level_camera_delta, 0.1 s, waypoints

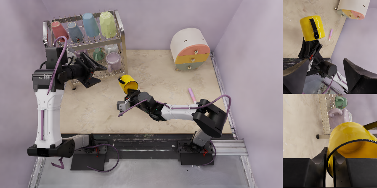R -71 783 453, -75 27 60, 1 -91 42, 8. L -182 571 422, 48 61 63, 52 -78 36, 68. Camera 954, 1 87 49, 100 -1 0

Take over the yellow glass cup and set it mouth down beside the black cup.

R490420510542479509492 L506501494498502498499
